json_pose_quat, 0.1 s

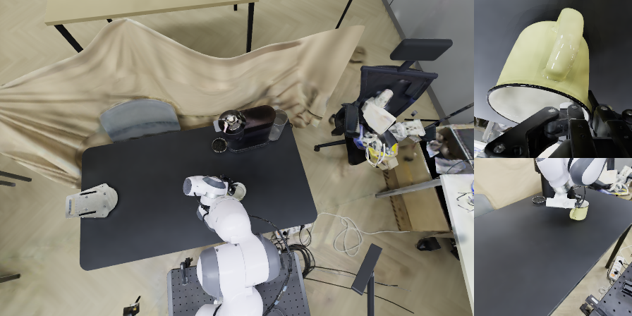R 546 -94 71, 9 -59 -80, 93 34 -15, 11. Camera 312 -68 1258, 31 -5 -95, -15 -99 0
{"arm": {"position": [0.546, -0.094, 0.071], "rotation": [0.211, 0.525, 0.790, -0.235], "gripper": 0.011}}

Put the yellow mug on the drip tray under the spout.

{"arm": {"position": [0.564, -0.077, 0.118], "rotation": [0.215, 0.497, 0.808, -0.231], "gripper": 0.000}}
